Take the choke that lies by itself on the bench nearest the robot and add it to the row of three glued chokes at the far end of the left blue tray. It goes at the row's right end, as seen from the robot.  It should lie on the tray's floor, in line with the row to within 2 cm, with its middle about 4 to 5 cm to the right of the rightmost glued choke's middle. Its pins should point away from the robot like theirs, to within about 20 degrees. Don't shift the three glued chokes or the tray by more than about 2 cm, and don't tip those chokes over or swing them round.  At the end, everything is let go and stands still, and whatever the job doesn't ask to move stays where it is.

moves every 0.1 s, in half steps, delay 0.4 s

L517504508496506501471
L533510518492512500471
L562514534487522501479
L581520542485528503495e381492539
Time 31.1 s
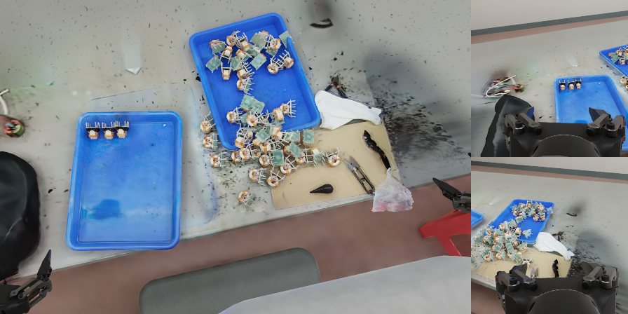C572 R598722319454560565582502557090e590698190 L407715277503556583600503494090e437675136

L605524554483536502500e303442567
L619534555481542504500
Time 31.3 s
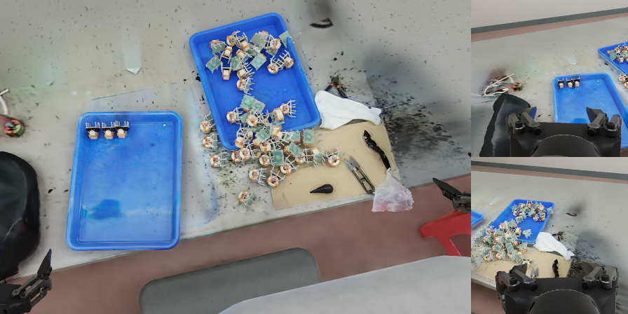C572 R598722319454560565582502557090e590698190 L409716278505558581600503492074e435675137

L620544551480548508500
L616546548482550508500e328430702
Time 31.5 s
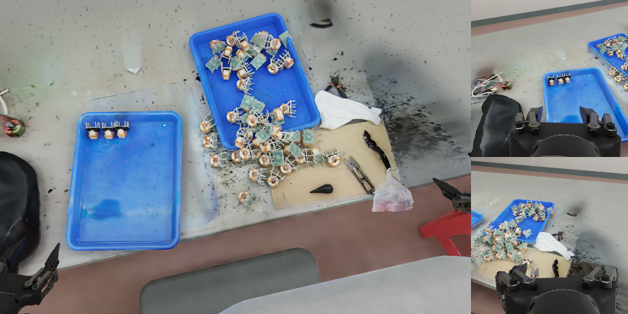C572 R598722319454560565582502557090e590698190 L417718283512563577598504481061e420673142

L612546549486550509500e380458711
L609548553488552510500e421474718
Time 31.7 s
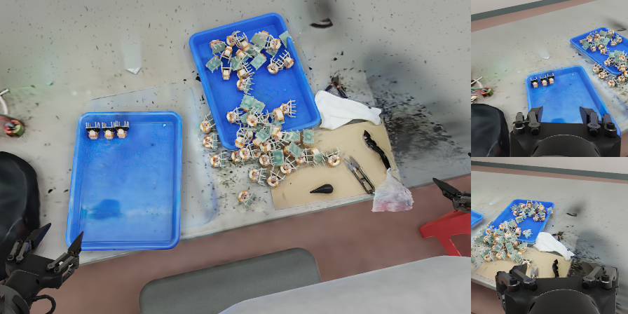C572 R598722319454560565582502557090e590698190 L425719288520566572596503471061e405669149

L620556557487560512500e450490735
L633568566487572513500e472492766
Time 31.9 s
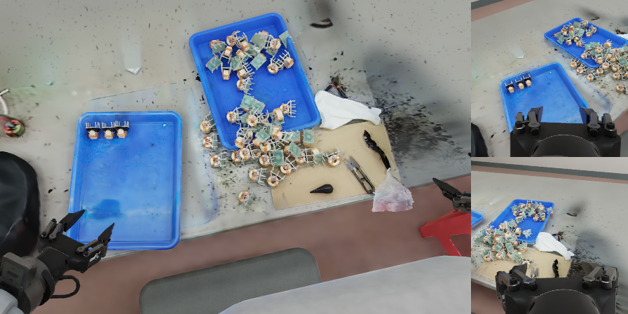C572 R598722319454560565582502557090e590698190 L438723293530571564589502455061e385661165

L641580568488586518500e500508779
L642590572491596523500e526512789
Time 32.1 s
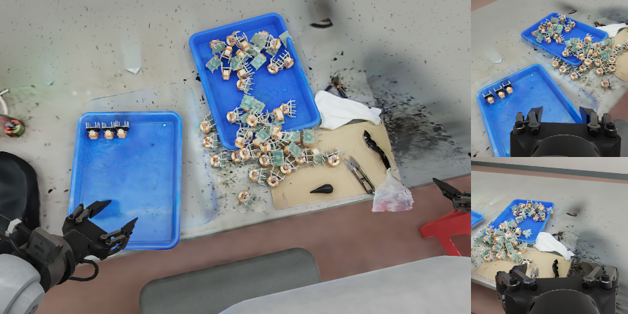C572 R598722319454560565582502557090e590698190 L447726297537574557583502444061e375658182

L630594570495600523500e549504779
L609592563497596522500e570494749
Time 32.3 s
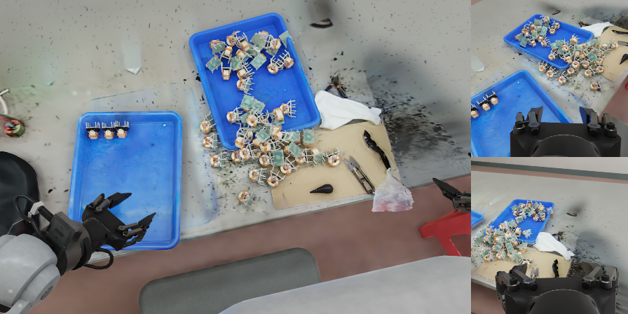C572 R598722319454560565582502557090e590698190 L458730301546574549574499433061e372661198

L570578552500576516500e576494683
L549568536498560508500
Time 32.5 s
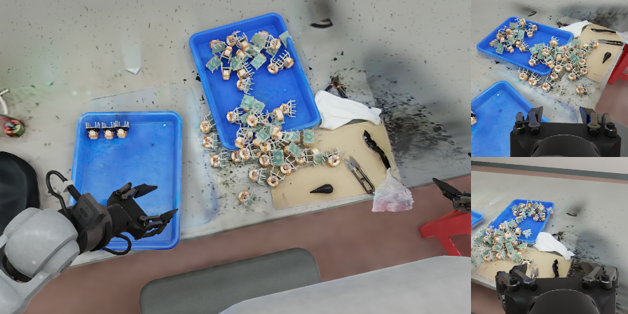C572 R598722319454560565582502557090e590698190 L471735305554576537557498418061e374664217

L544564522497556503500
L540562521499556504500
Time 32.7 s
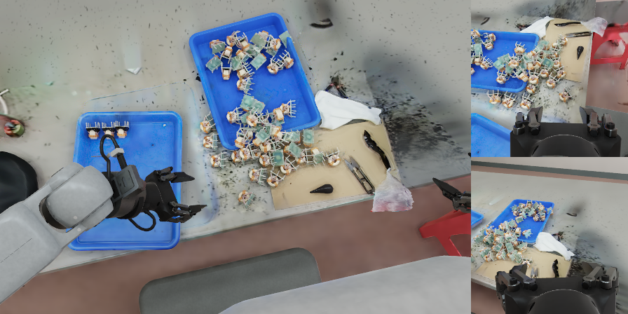C572 R598722319454560565582502557090e590698190 L482741310559578520532500405061e378665234

L526558514499550504500
L520552511500546502500
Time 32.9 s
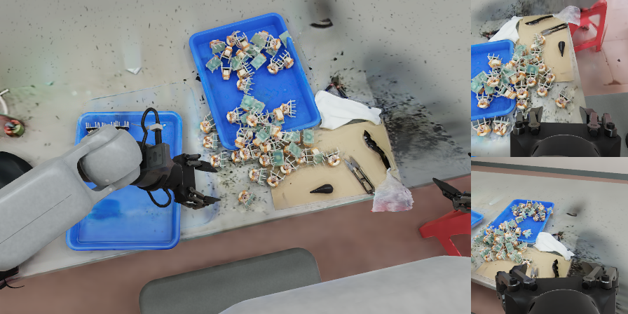C572 R598722319454560565582502557090e590698190 L490750314559581501500501400061e388665255

L507544506500536502500
L505534505500528502500e552516526
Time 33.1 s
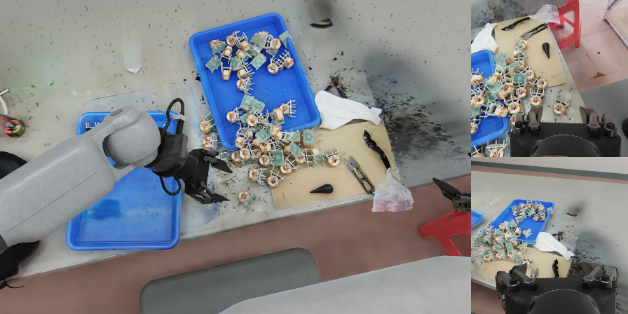C572 R598722319454560565582502557090e590698190 L495755316558581488479501402061e396666264

L500522502500518502500e532514513
L504514501500510502500
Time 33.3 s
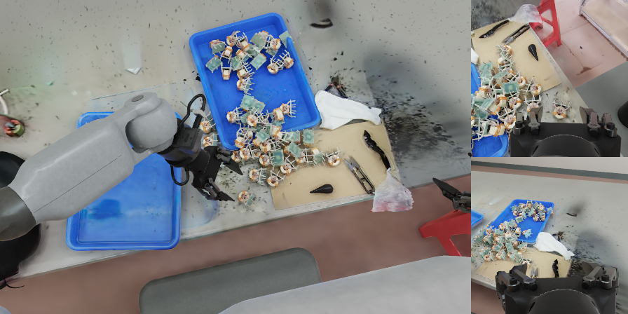C572 R598722319454560565582502557090e590698190 L498760316555581478462501407061e404666271

L500508500
hold
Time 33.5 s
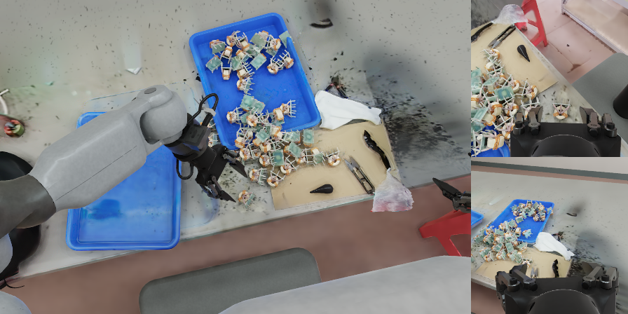C572 R598722319454560565582502557090e590698190 L498763316552581474455501411061e408667274

hold
hold
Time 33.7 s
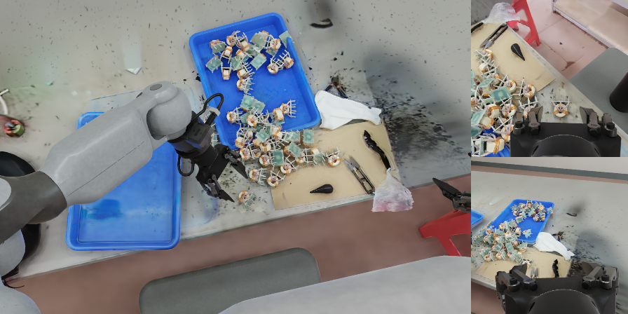C572 R598722319454560565582502557090e590698190 L499765317550581471450500414061e411669275

hold
hold
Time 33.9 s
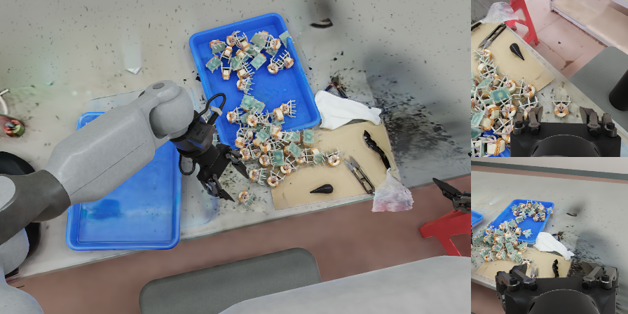C572 R598722319454560565582502557090e590698190 L499765317550582471449500414061e412669275

hold
L505514497500502500483
L510528494500502498483
L513540488500502498488
L511544488
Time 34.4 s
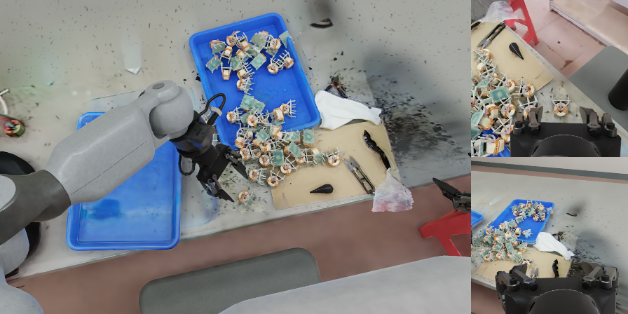C572 R598722319454560565582502557090e590698190 L499765317550582470449500414061e412669276

L510536492
L507528495
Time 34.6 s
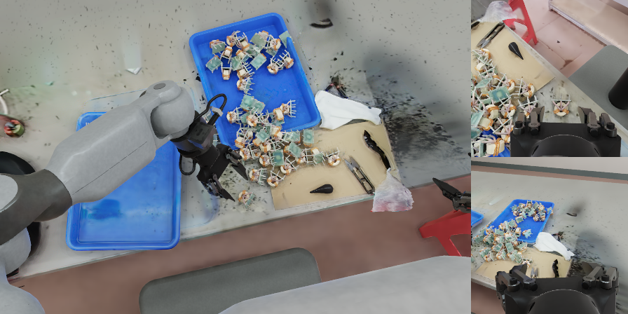C572 R598722319454560565582502557090e590698190 L499767317549582470448501415052e413669276

L504520499
L504514499
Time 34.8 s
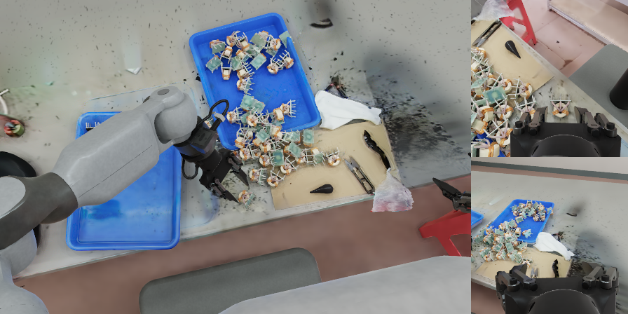C572 R598722319454560565582502557090e590698190 L500771316550581470447501415045e415671275

L502506498500500500468
L502502498500500500468
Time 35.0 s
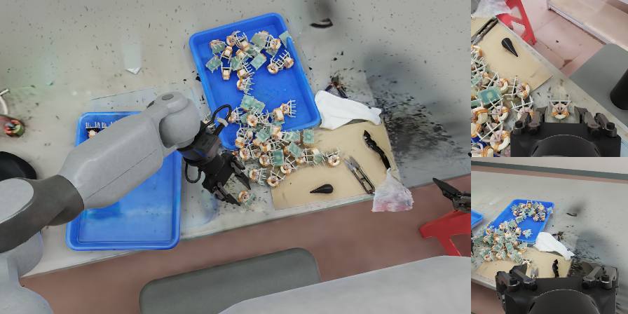C572 R598722319454560565582502557090e590698190 L501774315550581470447501415045e416673275

L502500500500500500477e503510495
L502500500500500500487
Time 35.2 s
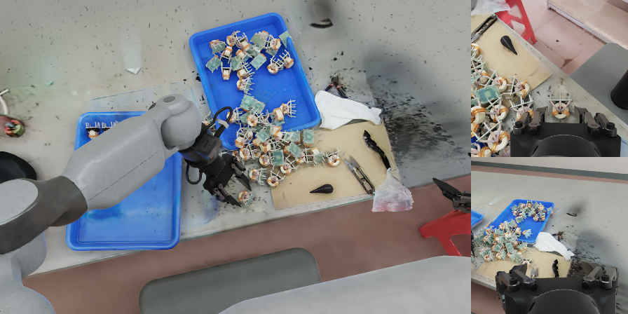C572 R598722319454560565582502557090e590698190 L502776315549581470447501415045e417674275

L502502498498500500487
L500502500498500500487
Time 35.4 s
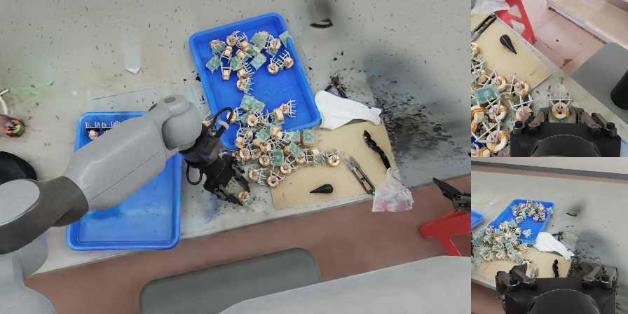C572 R598722319454560565582502557090e590698190 L502776314549581470447501415031e417674275

hold
hold
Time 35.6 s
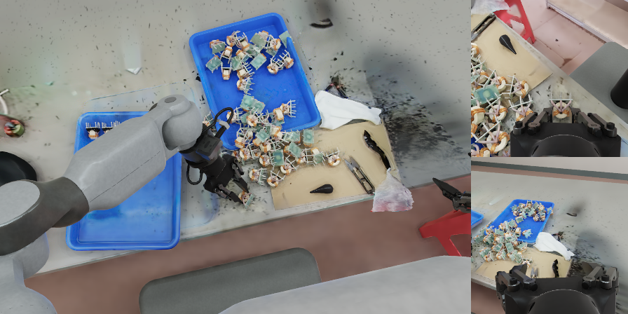C572 R598722319454560565582502557090e590698190 L502776314549582470446501416026e418675275

hold
hold
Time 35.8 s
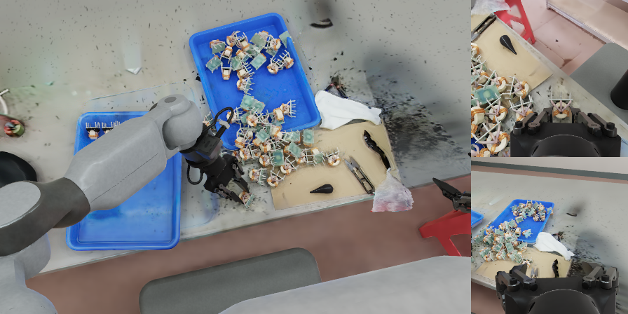C572 R598722319454560565582502557090e590698190 L502776315549581469447500415026e418675275

hold
hold
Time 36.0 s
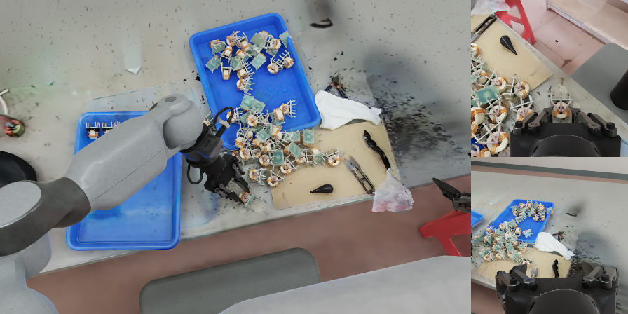C572 R598722319454560565582502557090e590698190 L502776315549581469447500415026e418675275

L500488500500490500490
L498474502500482500490
L493452505500468498490
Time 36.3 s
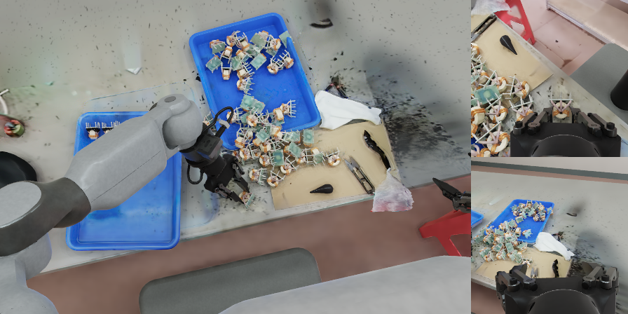C572 R598722319454560565582502557090e590698190 L502776315550581469447500415026e418675275

L494436509502458498490
L476430515502448498490
L467428517503442497490
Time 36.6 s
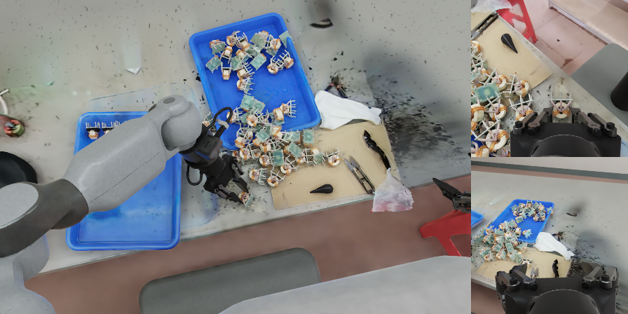C572 R598722319454560565582502557090e590698190 L501776314550582471450499413026e416675274

L448442523501440496490e424506416
L441450526501442496490e439512415
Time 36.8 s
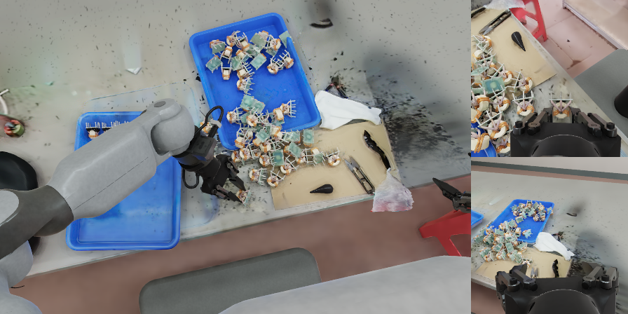C572 R598722319454560565582502557090e590698190 L499770315553582481467499406026e407674269

L431462534501440496490
L424470538503440497490
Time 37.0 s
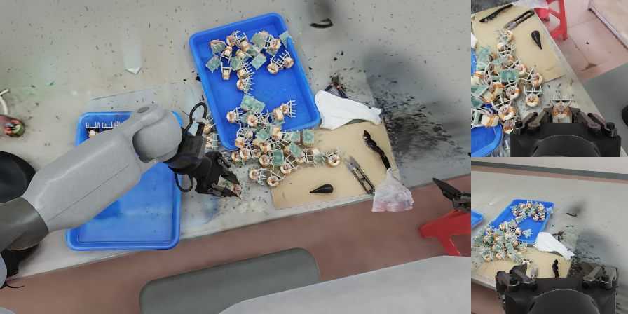C572 R598722319454560565582502557090e590698190 L495764318556582493488500401026e399673262

L417484543502438498490
L414492545500438498490
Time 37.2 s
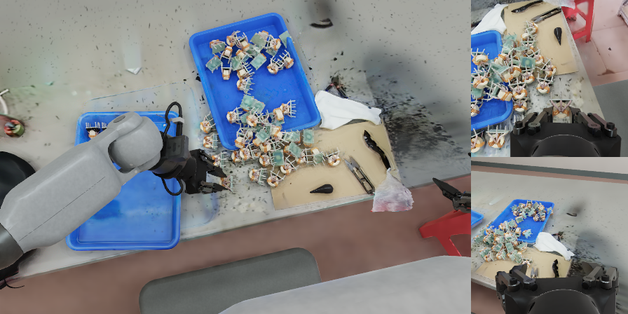C572 R598722319454560565582502557090e590698190 L490761320557582502504500400026e394673256

L414500546500440498490
L411506550500438500490
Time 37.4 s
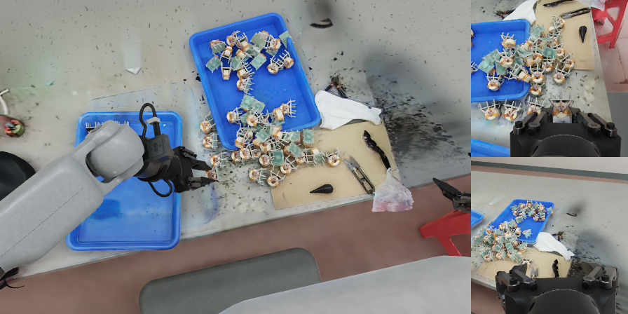C572 R598722319454560565582502557090e590698190 L480758324555582519532500405026e388675246

L415516549500438498490e481478492
L413522548502440502490
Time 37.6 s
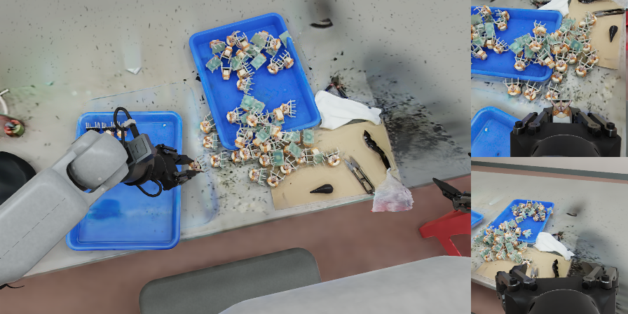C572 R598722319454560565582502557090e590698190 L471757329549582530552500415026e386677239

L426532547500440502490
L441536546498440500490e531540501
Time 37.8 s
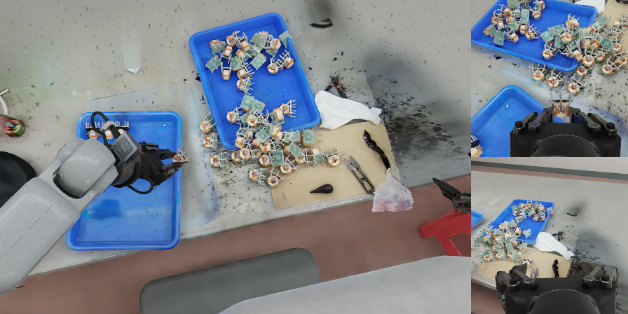C572 R598722319454560565582502557090e590698190 L464758333544581538566500425026e385677235

L459532544500446498490
L469530540502450498490
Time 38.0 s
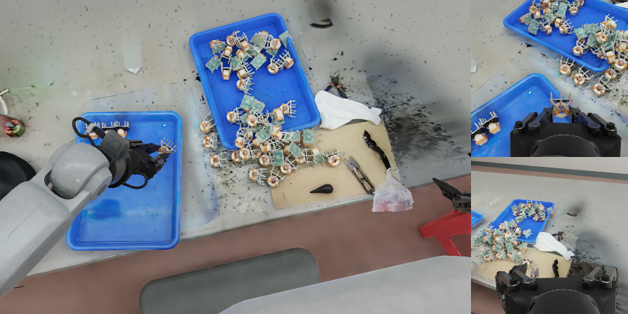C572 R598722319454560565582502557090e590698190 L456760338534581548581501442026e383676234

L483526529500460498490
L491522523500468498490e523512526
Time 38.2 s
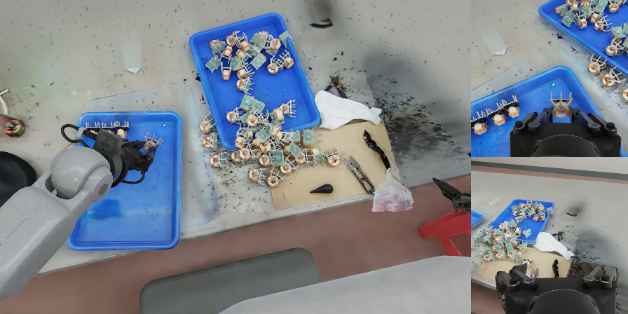C572 R598722319454560565582502557090e590698190 L447765344519582554594501466026e387680234

L496512518500478498490e506492530
L497506512500488502490
